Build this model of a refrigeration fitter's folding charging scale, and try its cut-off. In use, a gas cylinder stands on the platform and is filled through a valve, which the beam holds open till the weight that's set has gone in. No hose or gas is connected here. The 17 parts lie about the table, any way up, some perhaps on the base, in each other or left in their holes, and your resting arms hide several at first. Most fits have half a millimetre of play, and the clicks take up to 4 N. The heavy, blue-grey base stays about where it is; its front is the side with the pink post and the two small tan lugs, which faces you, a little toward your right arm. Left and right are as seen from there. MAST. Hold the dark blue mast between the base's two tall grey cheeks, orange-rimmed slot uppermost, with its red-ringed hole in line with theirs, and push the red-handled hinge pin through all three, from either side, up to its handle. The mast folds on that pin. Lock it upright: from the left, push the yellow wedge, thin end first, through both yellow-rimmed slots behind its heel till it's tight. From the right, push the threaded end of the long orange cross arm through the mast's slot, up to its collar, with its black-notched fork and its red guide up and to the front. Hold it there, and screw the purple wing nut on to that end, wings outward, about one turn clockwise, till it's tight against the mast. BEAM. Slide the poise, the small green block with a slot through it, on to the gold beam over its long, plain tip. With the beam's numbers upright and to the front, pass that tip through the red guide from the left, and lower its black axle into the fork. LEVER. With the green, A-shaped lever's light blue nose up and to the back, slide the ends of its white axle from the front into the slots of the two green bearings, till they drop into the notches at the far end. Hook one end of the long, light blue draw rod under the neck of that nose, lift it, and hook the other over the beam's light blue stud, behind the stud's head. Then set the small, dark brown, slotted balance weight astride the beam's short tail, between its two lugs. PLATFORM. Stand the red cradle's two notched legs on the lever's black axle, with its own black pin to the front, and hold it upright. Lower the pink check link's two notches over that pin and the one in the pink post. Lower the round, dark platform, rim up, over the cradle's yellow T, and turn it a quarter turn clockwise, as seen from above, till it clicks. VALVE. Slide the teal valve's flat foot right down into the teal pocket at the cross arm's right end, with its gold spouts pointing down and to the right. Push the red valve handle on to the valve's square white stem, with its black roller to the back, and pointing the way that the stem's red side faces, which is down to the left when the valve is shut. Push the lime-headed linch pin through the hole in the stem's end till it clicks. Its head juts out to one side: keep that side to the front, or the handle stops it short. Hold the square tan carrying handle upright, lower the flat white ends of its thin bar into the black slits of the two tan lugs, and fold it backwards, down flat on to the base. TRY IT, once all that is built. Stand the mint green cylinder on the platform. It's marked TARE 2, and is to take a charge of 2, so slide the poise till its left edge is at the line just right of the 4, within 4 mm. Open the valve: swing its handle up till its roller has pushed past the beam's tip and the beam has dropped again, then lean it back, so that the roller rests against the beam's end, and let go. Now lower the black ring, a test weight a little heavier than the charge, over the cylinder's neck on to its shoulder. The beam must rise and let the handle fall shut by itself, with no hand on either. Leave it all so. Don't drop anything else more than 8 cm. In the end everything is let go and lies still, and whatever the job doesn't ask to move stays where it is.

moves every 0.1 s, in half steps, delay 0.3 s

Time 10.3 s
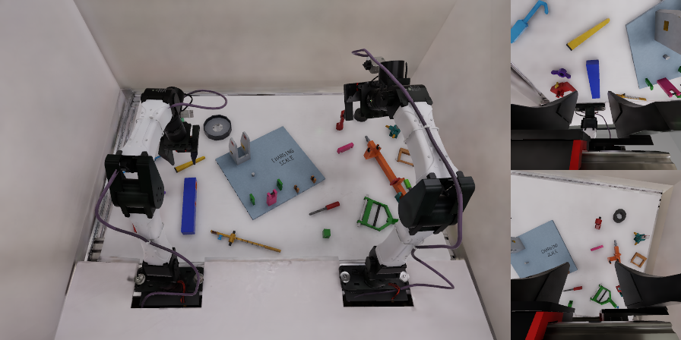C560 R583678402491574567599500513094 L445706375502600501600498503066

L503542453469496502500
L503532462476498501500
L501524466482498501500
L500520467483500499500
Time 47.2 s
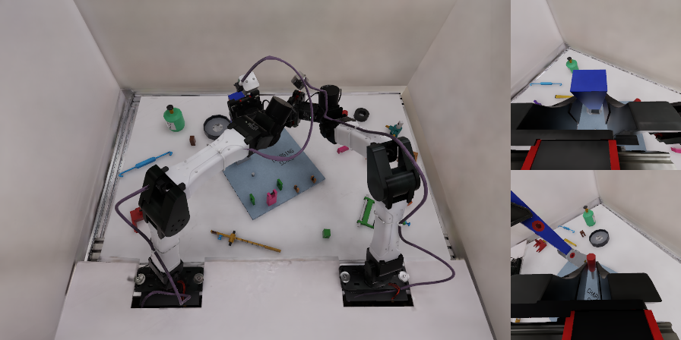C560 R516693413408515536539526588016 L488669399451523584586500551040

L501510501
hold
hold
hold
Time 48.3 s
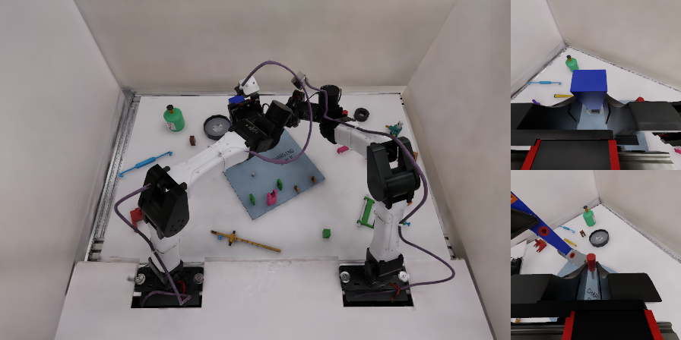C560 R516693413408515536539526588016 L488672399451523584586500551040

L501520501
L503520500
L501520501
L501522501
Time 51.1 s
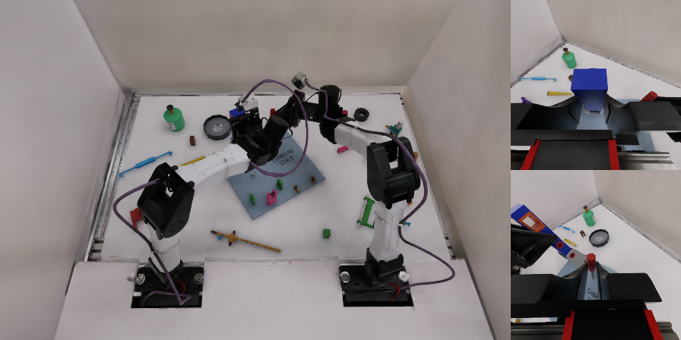C560 R516693413408515536539526588016 L488684399450520584586498551040

L504514502
L504518502496502501500
L504524502
L504528502
L504532502
L504538502
L504544502
L504548502
L504554502494502503500
L500500500500500500500
hold
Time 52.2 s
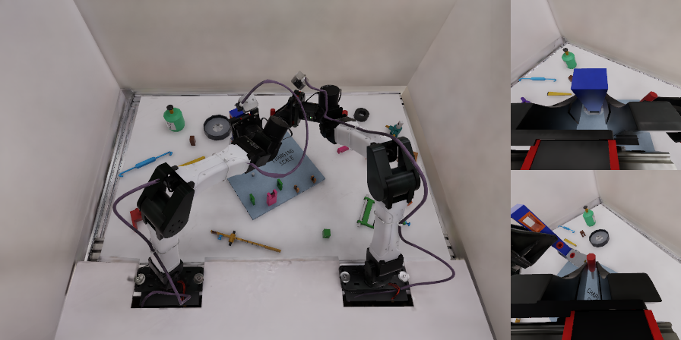C560 R516693413408515536539526588016 L488684399450519585586497551040

hold
hold
hold
L501500501499502501500
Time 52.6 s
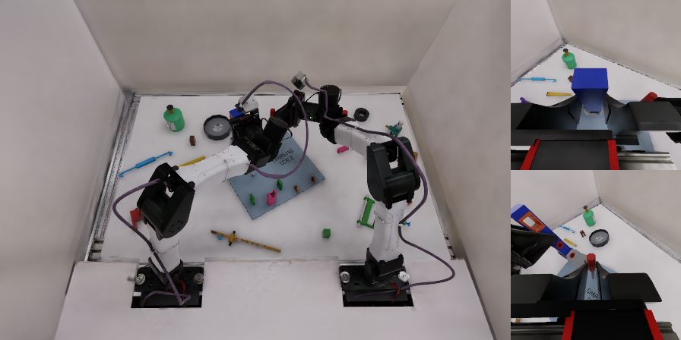C560 R516693413408515536539526588016 L488684399450519585586497551040

hold
L503500503498502504500
L503500503
L504500504497502506500
L504500504497502506500
L504500504497502506500
L501498504
L501498504
L501498504
L501498504
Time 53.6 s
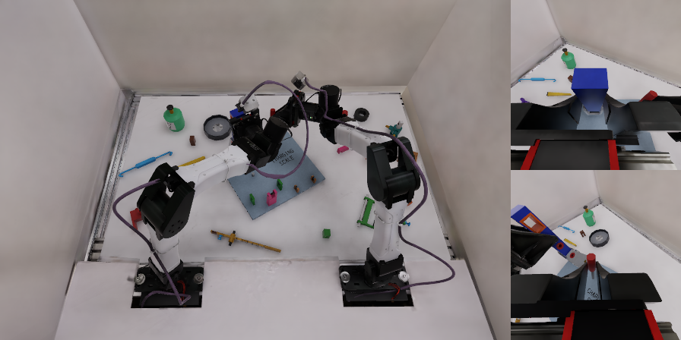C560 R516693413408515536539526588016 L488685399451519585586498550040

L501498504
L501498504
L501498504
L501498504
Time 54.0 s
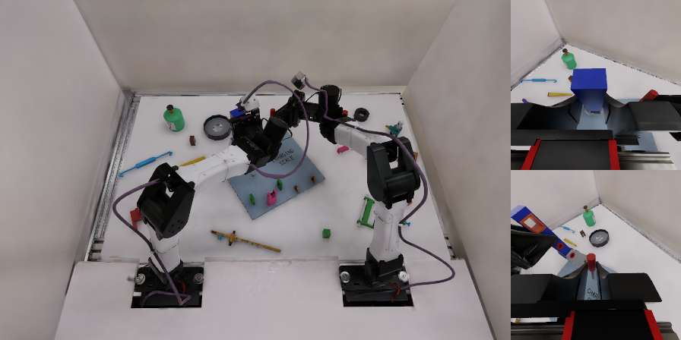C560 R516693413408515536539526588016 L488685399451519585587500550040

L500504503
L500510500500500500500
L499510499
L499516499497502500500
L499522499
L499524499
L499530499496502501500
L500536497494504503500
L500536497494504503500
L500542497494504503500
L500548497493504501500
L500548497493502501500
L500554497493504501500
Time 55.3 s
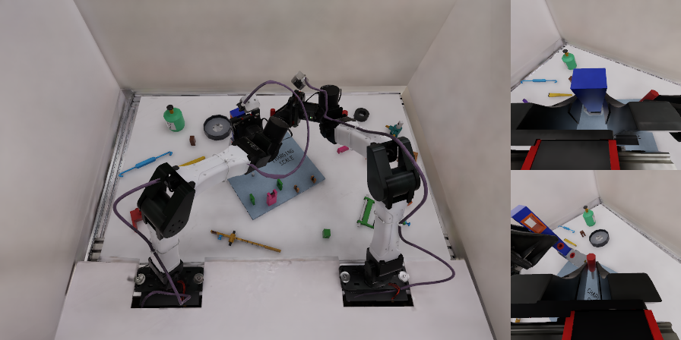C560 R516693413408515536539526588016 L488685399451519585587501550040

L499560496493504501500
L499562496492504500500
L500566494492504500500
L500568494490504501500
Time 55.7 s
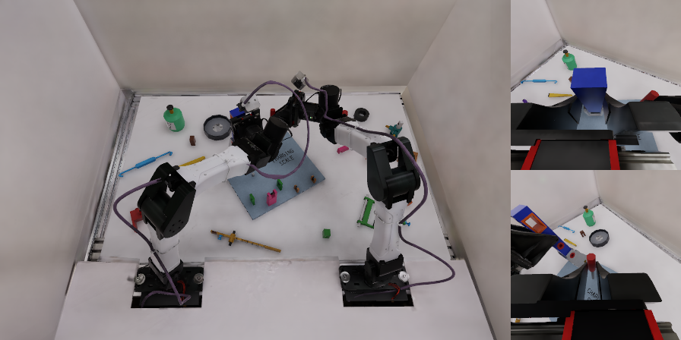C560 R516693413408515536539526588016 L488685399451518585586500550040

L500568494490504501500
L502570493490504501500
L502572493489506500500
L502570493490506498500
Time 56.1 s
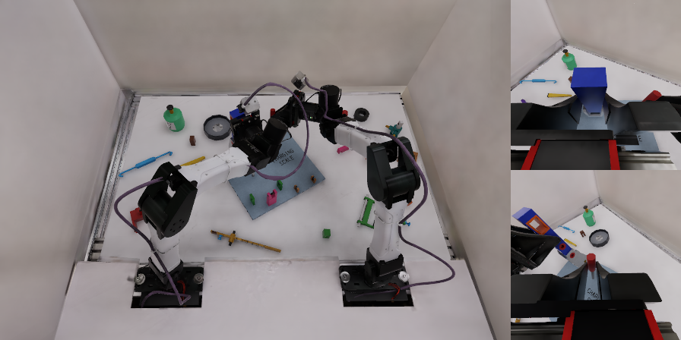C560 R516693413408515536539526588016 L488686400450517585586500551040

L502568493493504498500
L502564493494504497500
L502558493496504496500
L502552493496504496500
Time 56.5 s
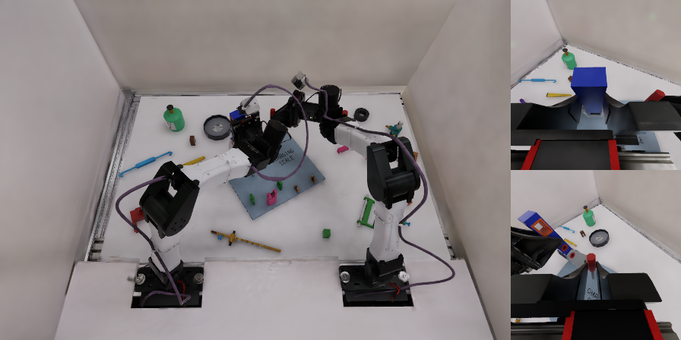C560 R516693413408515536539526588016 L488688400450517585586500551040

L503546494496504496500
L503542494496504496500
L503542494497502494500
L503538494
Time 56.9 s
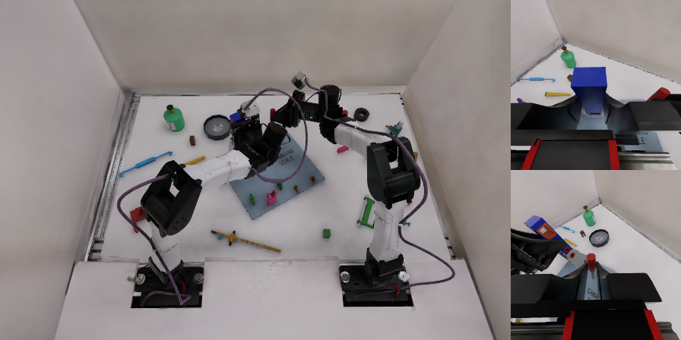C560 R516693413408515536539526588016 L488691400450517585586500551040

L502526496
L502512496
hold
L500500497
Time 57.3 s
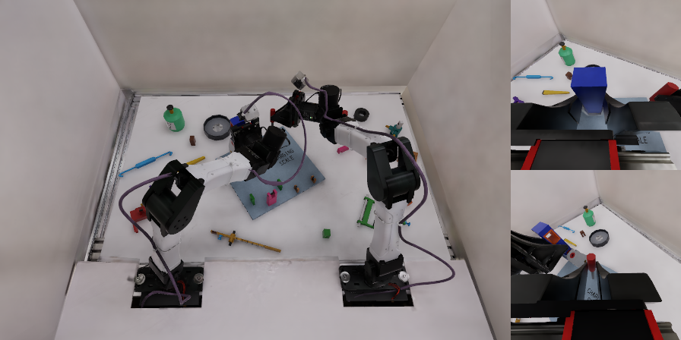C560 R516693413408515536539526588016 L488695400450518585586500550040

L499502499
hold
hold
hold
hold
hold
L499502499499500501500
L499504499
L501504499
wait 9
L497500500
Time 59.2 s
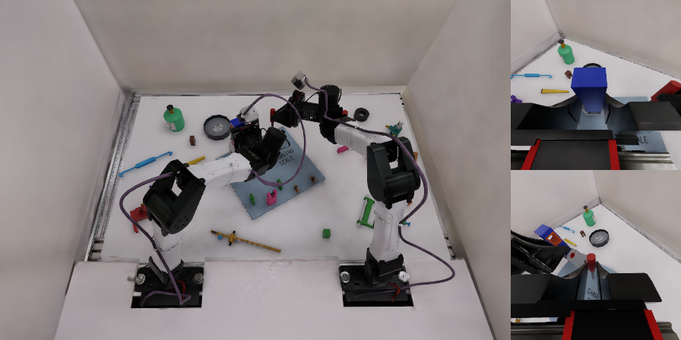C560 R516693413408515536539526588016 L488696399451519585586499551040

L497498500
L496496501500500503500
L497494500
L497494500
L497492500
L497492500
L497492500
L497492500
L497492500
L497492500
L497492500
L497492500
L497492500
L497490500
L497488500
L497488500
L497488500
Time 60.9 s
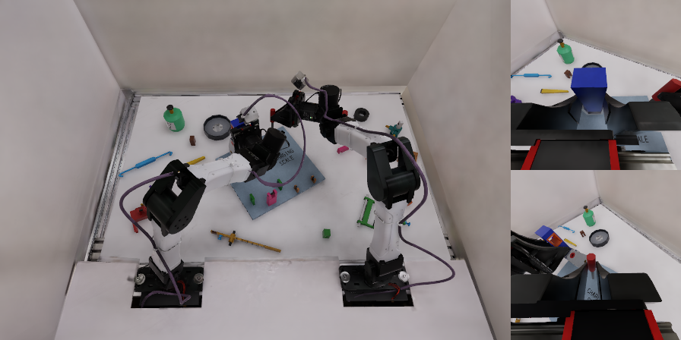C560 R516693413408515536539526588016 L488697399451519585587500550040

L497488500
L497488500
L497488500
L497488500
L497488500
L497488500
L497490500
L497490500
L497490500
L497492500
L497494500
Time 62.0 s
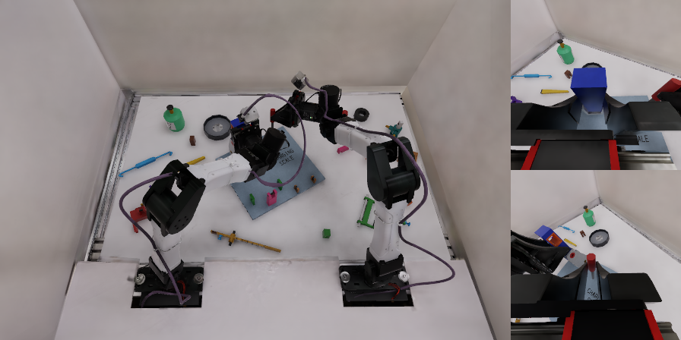C560 R516693413408515536539526588016 L488696399452519585587500549040

L497494500
L497494500
L500494500
L500496500
hold
L500498500
hold
L501498501
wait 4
L501500501
L503502500
hold
L503504500
L503508500
L504520499
L504522499
L504522499
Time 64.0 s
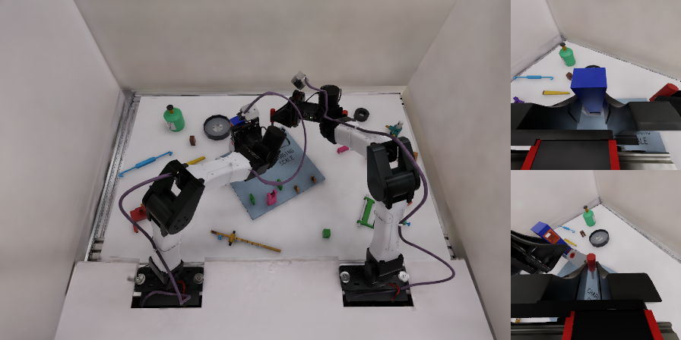C560 R516693413408515536539526588016 L487694400450517585586500551040

L504520499
L504520499
L503520500
L501520499
L501520499
L501520499
L501518499
L501518499
L503516500
L501516499
L501516499
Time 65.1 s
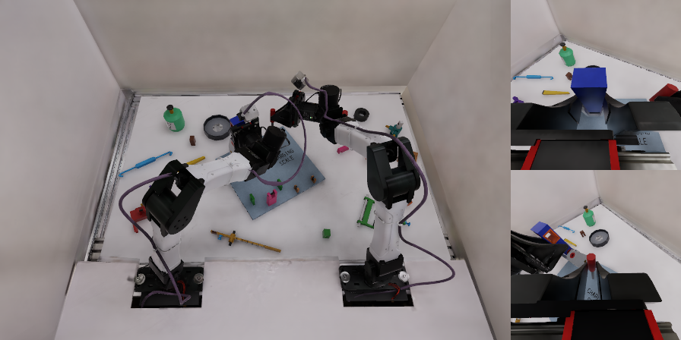C560 R516693413408515536539526588016 L487694400450517585586499551040

R501474499496502498490 L503516500
R502450496492502500490 L503516500
R498430504484510507490 L501516499
R495410513480520514490 L503516500
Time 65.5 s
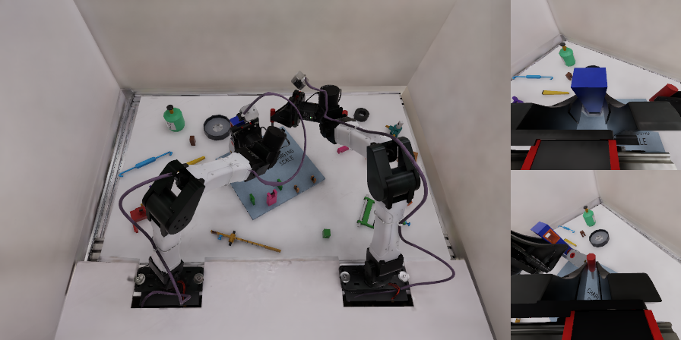C560 R516693413408515536539526588016 L487694400450517585586499551040

R495440518473528520490 L503514500
R492478521465532524490 L503514500
R489508521462532527490 L503514500
R490526518461532529490 L503514500
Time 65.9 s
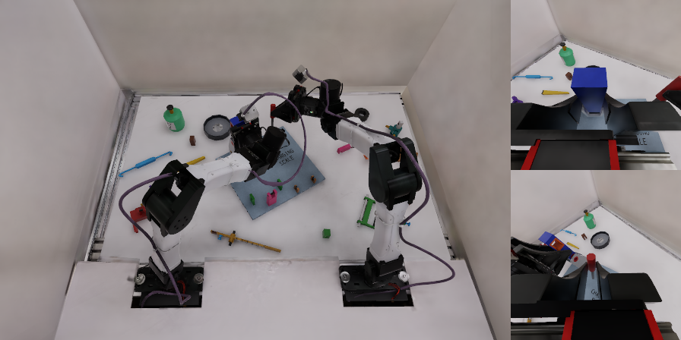C560 R516687414409515539542533584016 L487694400450517585586499551040

R491534517460532530490 L501514499
R491538517461532531490 L503510500
R492540518461532534490 L503498500
R492544518462532536490 L501488501
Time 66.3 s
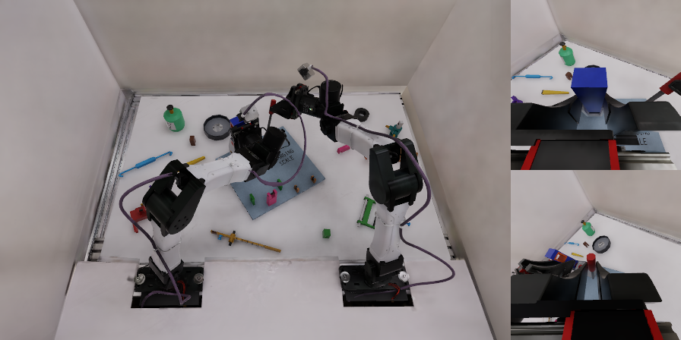C560 R516686416414513549548551571016 L488696400450517585586499551040

R494546520462532538490 L500488500
R495550518463532540490 L500488500
R499548517463530540490 L501488501
R502546514465530541490 L500488500
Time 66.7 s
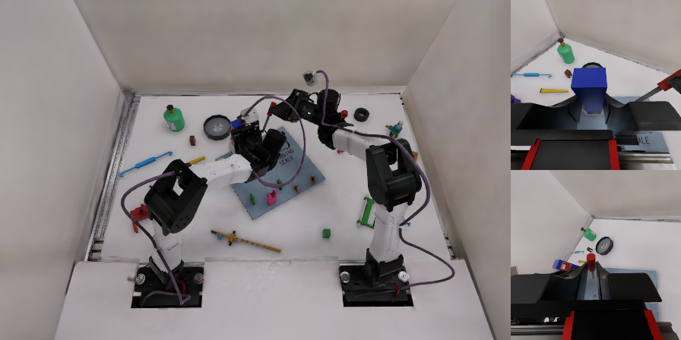C560 R515689417420510559548569554016 L488698399450518585586499551040

R504538513469530543490 L500488500
R505536511470530544490 L501488501
R507536507472528546490 L501488501
R508534506472526546490 L500488500
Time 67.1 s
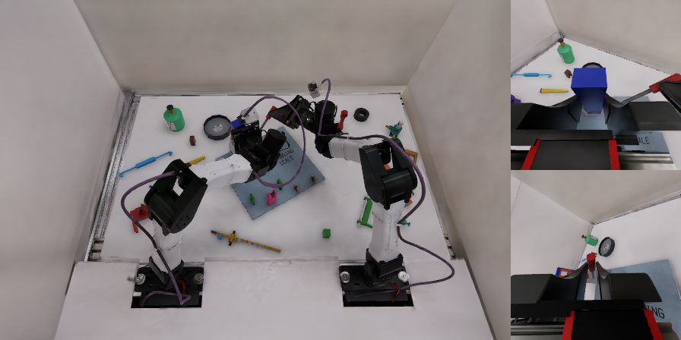C560 R516695417427507568541584535016 L488698399450518585586499551040

R511532503473526544490 L501488501
R514530503476524545490 L501488501
R513528502479522542490 L500488500
R511528500480520538490 L500488500
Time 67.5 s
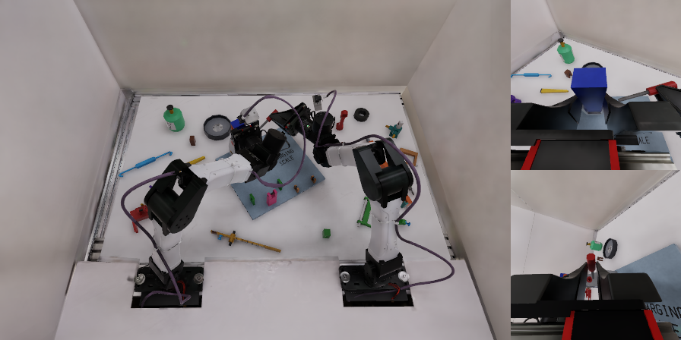C560 R517699417435504576527594518016 L488698399450519585586500550040

R510528499482518533490 L500490500
R507526496485514528490 L499490501
R503526494488512522490 L499490501
R500528494490510518490 L499490501
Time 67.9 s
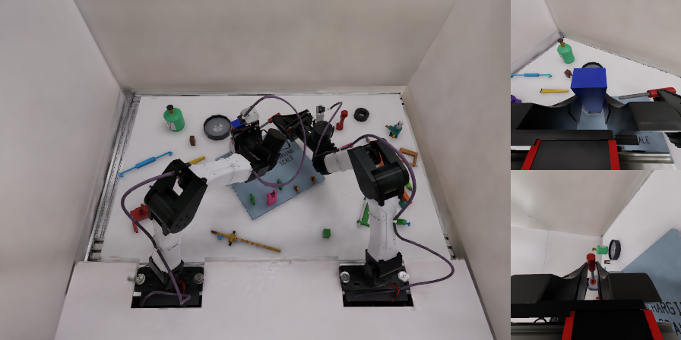C560 R519701417442501581511599506016 L488698399451519585586500550040

R493532493493508510490 L500490500
R487534493494506505490 L500490500
R489532494496504501490 L500490500
R489528494 L499490501
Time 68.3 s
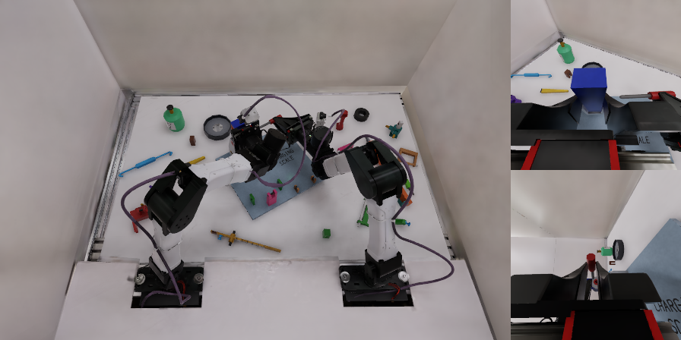C560 R519702416445500584501600501016 L488698399451519585586500550040

R490524493 L499490501
R488524490 L499490501
R483524488 L500490500
R486522491 L500492500
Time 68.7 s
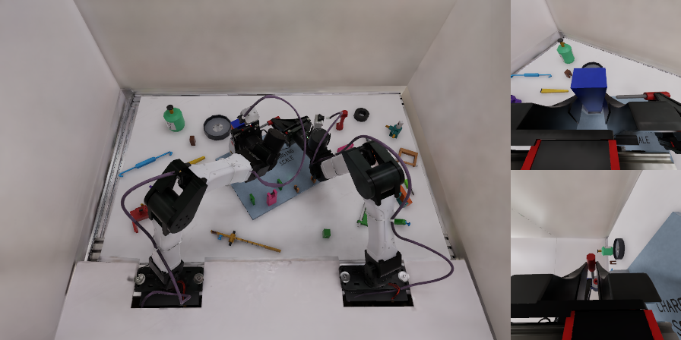C560 R517703415446500584500600501016 L488698399451519585586500550040

R492518494 L500492500
R499520499 L500492500
R501518499 L499492501
R501518499 L499492501
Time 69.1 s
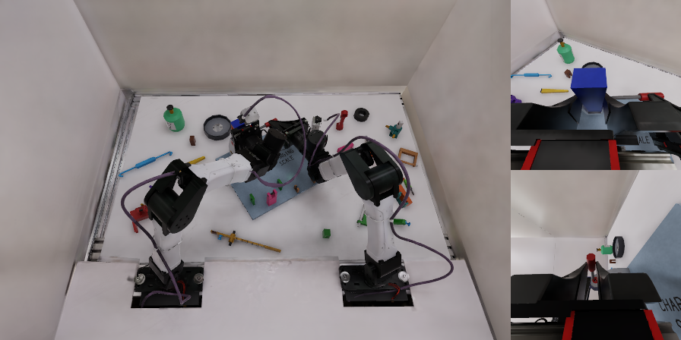C560 R515704413445500584501600500016 L488698399451519585586500550040

R500518500 L499492501
R499518499 L500492500
R497516500 L500492500
R499514499 L500492500
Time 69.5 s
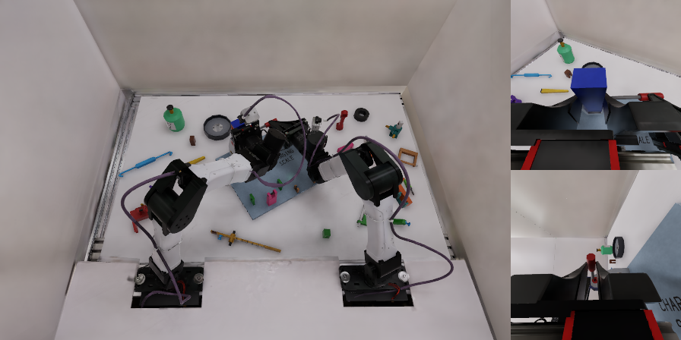C560 R516704413446500584501600500016 L488698399451519585587500550040

R500506500 L500492500
L500494500
L499494501
L499494501
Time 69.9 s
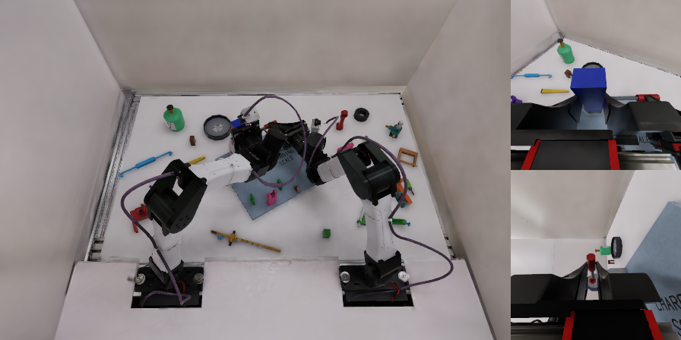C560 R515706413447501585501600499016 L488698399451519585587501550040

L499494501
L500498500
hold
hold
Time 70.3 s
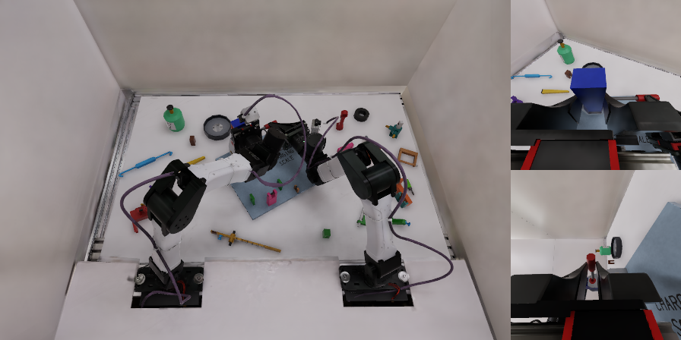C560 R515706413447501585500600499016 L488697399451519585587501550040

L500506500
L500508500
L500510500
L500514500
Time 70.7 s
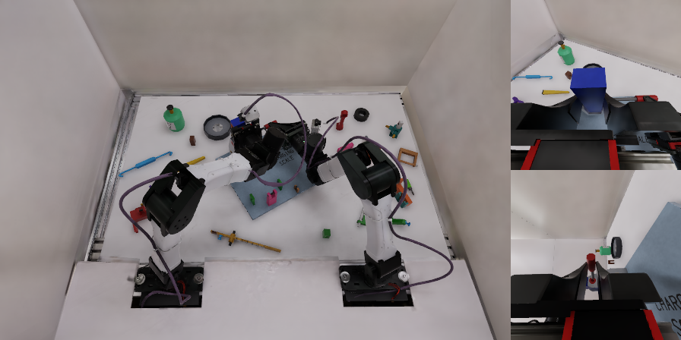C560 R515706413447501585500600499016 L488696400451519585587501550040

L500514500
R501498499501498501490 L500514500
R501496499 L500512500
R501496499 L500512500
L501512499
L501512499
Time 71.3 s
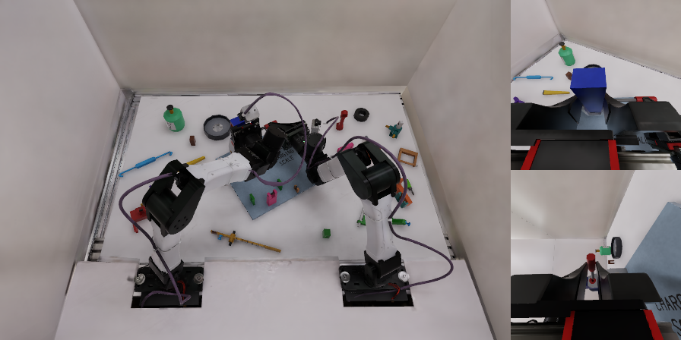C560 R515706413447501585500600499016 L488695400451518585586501550040

L503512500
L500512500
L500512500
L500512500
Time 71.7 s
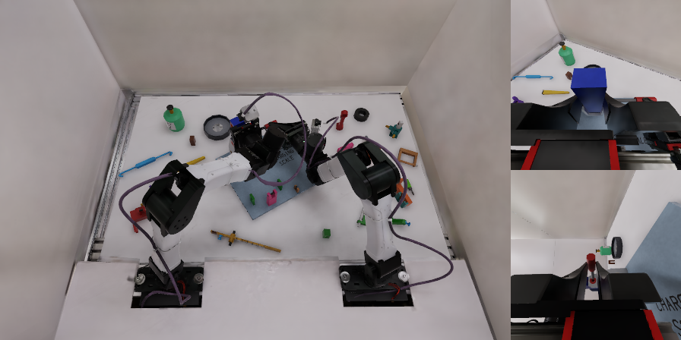C560 R515706413447500585500600500016 L488695400450518585586500551040

L503512500
L503512500
L503512500
L500512500
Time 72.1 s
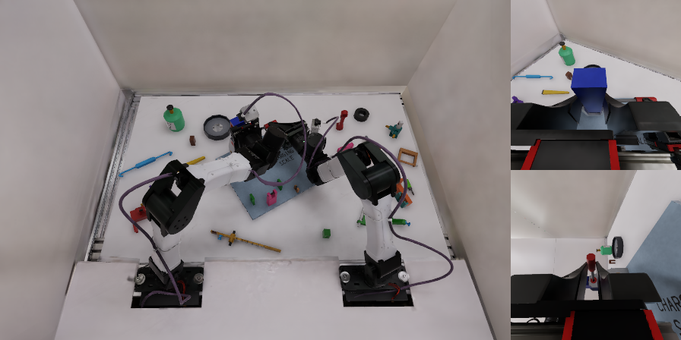C560 R515705413446500584500600500016 L488695400450518585586499551040

L500512500
L500512500
L503510500
L503510500
L503510500
L501510499
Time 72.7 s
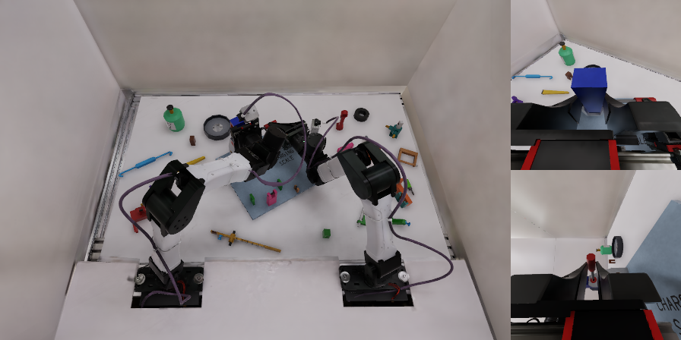C560 R515706413446500584500600500016 L488695400450517585586499551040

hold
L500488500
L500488500
L500488500
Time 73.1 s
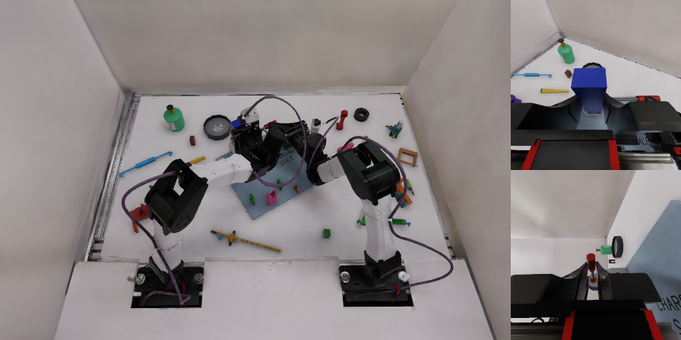C560 R515706413446500584500600500016 L488698400450518585586500551040

L501488499
L501490499
L500490500
L500490500
R499500499 L500490500
R494500497 L500490500
R494500497 L500490500
R497500497 L500490500
R497500497 L500490500
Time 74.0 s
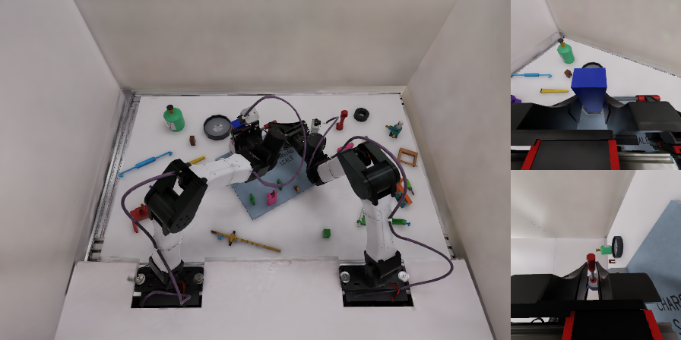C560 R515706413446500584500600500016 L488698400450519585586500550040

R494500497 L499490501
R494496497 L499490501
R494496497 L499490501
R492496497 L500490500
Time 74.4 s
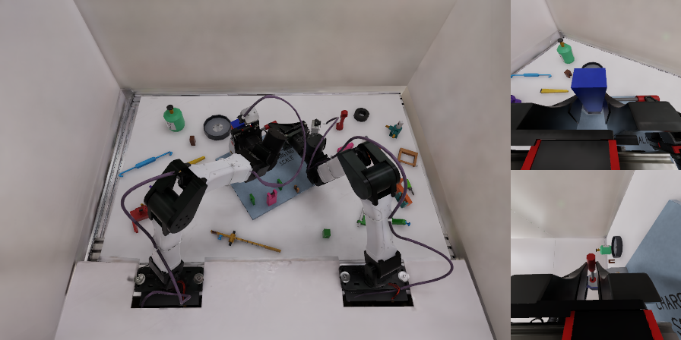C560 R515706413446500584500600499016 L488698400451519585586500550040

R492496497 L500490500
R493496498 L499492501
R496496498 L499492501
L499492501
R501496501 L500492500
L500492500
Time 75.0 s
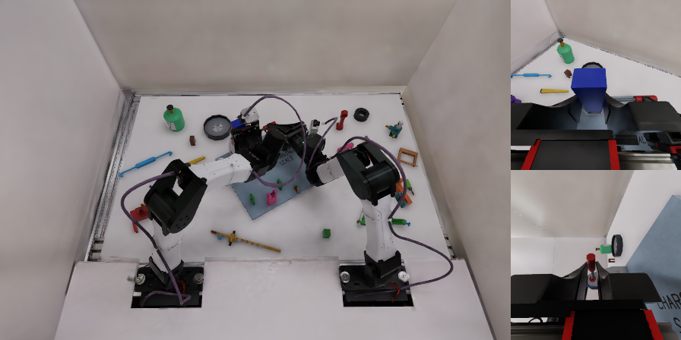C560 R514706412446500584500600499016 L488698400451519585587500550040

R500496500 L499492501
L499492501
R499496499 L499492501
L500492500
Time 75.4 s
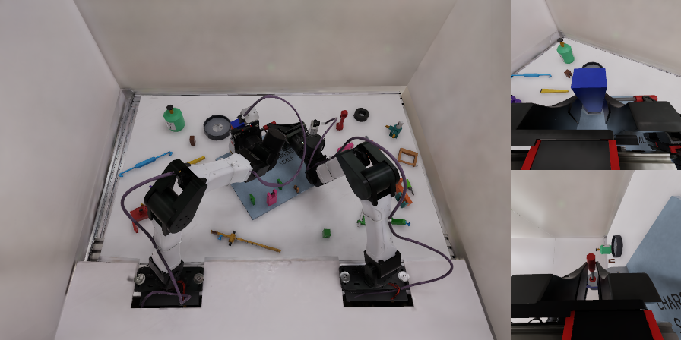C560 R514706412446500584500600499016 L488698400451519585587500550040

L500492500
L499494501
L499494501
L499494501
L500494500
L500494500
L500496500
R499496499
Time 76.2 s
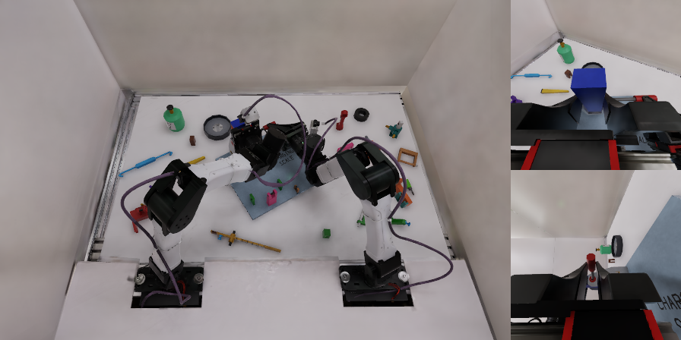C560 R514706412446500584500600499016 L488697400451519585587501550040

R499496499 L500506500
R497496500 L500518500
L500528500
L500528500
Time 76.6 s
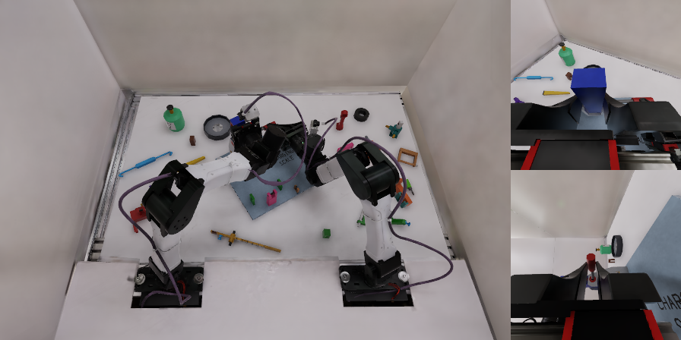C560 R514706412446500584500600499016 L488694400451518585587501550040

L501528499
R500498500 L501528499
R499496499 L501526499
R497496500 L500526500
L501526499
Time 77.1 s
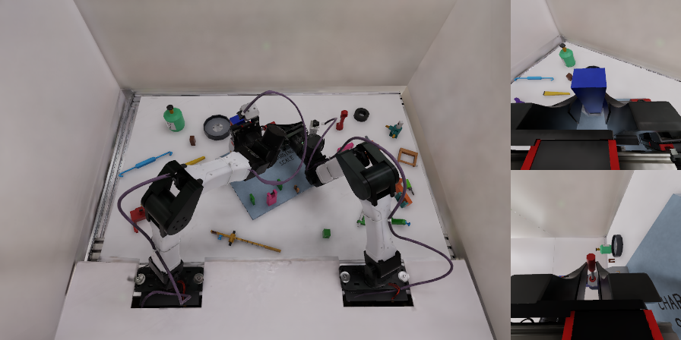C560 R514706412446500584500600499016 L488693400450517585586500550040

L501526499
R500498500 L501526499
L501524499494502500500
L504524499493502501500
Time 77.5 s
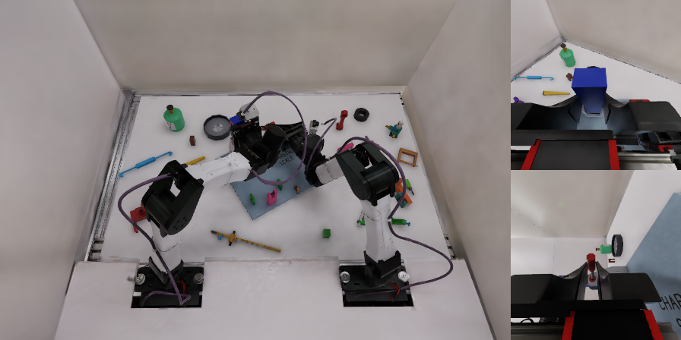C560 R514706412446500584500600499016 L487693400450517585586499551040

R499498499 L504514499494504503500
L501496499
L500488500
L501488499
